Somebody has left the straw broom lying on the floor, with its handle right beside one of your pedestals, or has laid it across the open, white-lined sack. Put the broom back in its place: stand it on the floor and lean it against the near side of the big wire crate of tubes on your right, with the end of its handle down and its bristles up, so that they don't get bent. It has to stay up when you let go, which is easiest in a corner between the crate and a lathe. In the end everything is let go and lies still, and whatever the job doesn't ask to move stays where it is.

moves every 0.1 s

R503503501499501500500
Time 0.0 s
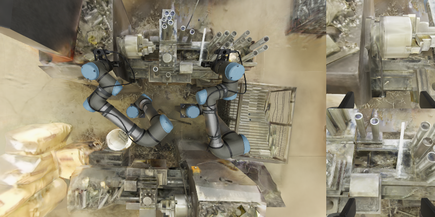C592 R582699331498587550600501502088 L412702331500587549600500500087

R512512504497504499500
R527526507493508498500
R543541509488513497500
R559555507484516497500
R572567500481520498500
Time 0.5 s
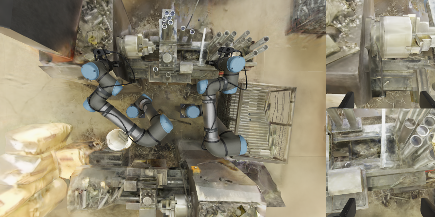C592 R599715333508593535599497486088 L412702331500587549600500500087

R584577488479522500500
R591583474477525502500
R593589457476525504500
R590592440476526507500
R583593423477527510500
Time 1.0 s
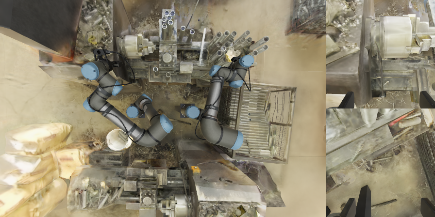C592 R639754316509600495587490451088 L412702331500587549600500500087

R571590411478527512500
R556585403480526514500
R539578401483524515500
R524569405486523515500
R511559414489520514500
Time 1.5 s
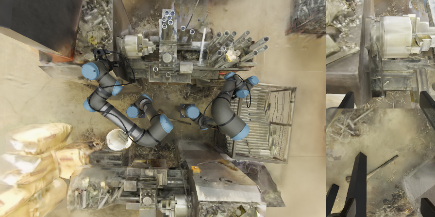C592 R660790273480593469564489424088 L412702331500587549600500500087

R503547428491517512500
R498535446494512510500
R497521467497508506500
R498509486499503503500
R499502496
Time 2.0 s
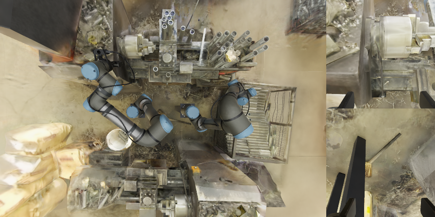C592 R659802255464587467553490416088 L412702331500587549600500500087

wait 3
R501505496
R504517485500502503500
R506536467501504506500
R506555448503507509500
R499571433505508511500
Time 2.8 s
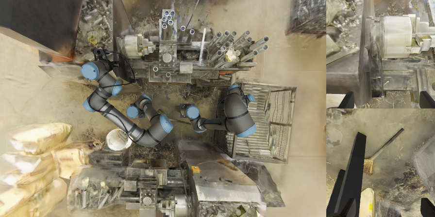C592 R661815242456585471550496413088 L412702331500587549600500500087

R487584419507510513500
R470593410509511515500
R452598407511513514500
R432599413514513514500
R415596424515514512500
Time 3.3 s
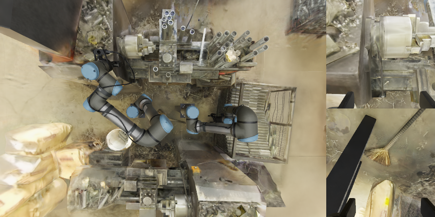C592 R642858202435576494531520407088 L412702331500587549600500500087

R402589440517514510500
R399579457516514508500
R402567475516512506500
R413554489513510504500
R433539498510508502500
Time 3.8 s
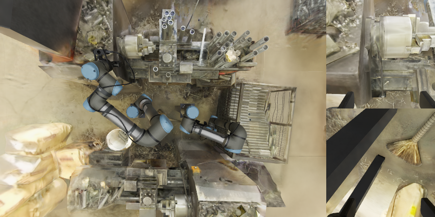C592 R600889187429567524511544411088 L412702331500587549600500500087

R458523502506506501500
R481510502503503501500
R496503501
hold
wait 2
R500506498500501499500
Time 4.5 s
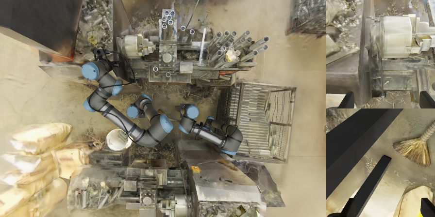C592 R592894188430565530507547412088 L412702331500587549600500500087

R501521492501503496500
R502543482501506491500
R499566473501509487500
R493585465499511484500
R483600460497513481500
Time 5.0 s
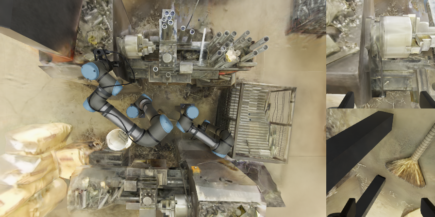C592 R592919177446576537504547412088 L412702331500587549600500500087

R471610458495514479500
R456614461492515479500
R443615468489515480500
R432611480486515481500
R425604494484514483500
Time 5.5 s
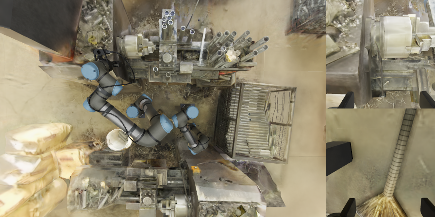C592 R569970162482593532496532405088 L412702331500587549600500500087

R423592509483513486500
R427579523482512489500
R434565533483511493500
R445551539484510495500
R457538538487508498500
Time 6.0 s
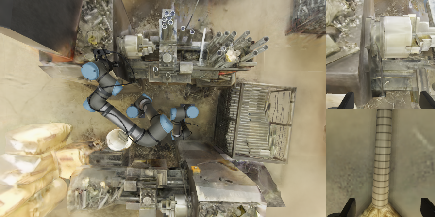C592 R539999174499600507482507402088 L412702331500587549600500500087

R470526533490506499500
R482515521494504500500
R492506509497502500500
R498501501
hold
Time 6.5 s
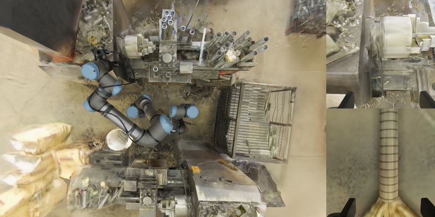C592 R533999181500600500478500403088 L412702331500587549600500500087

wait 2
R499505499501500499500
R498511499
R497516499503500498500
R497517500503500499500
R497517500503500498500
